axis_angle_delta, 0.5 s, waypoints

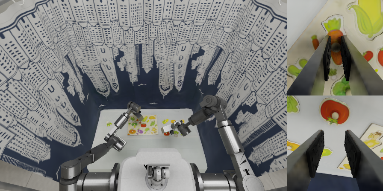R 490 -156 79, 32 12 -94, -35 94 0, 26. L 646 117 21, 16 -17 -97, -72 -69 0, 12. Camera -114 46 1277, 65 1 -76, 1 -100 -1

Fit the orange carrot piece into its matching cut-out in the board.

right position: 0.0 -0.4 -0.3; rotation: -0.24 0.96 -0.16 0.1; gripper: 2.6
left position: 0.0 0.0 0.0; rotation: -0.44 0.34 0.83 0.2; gripper: 2.6
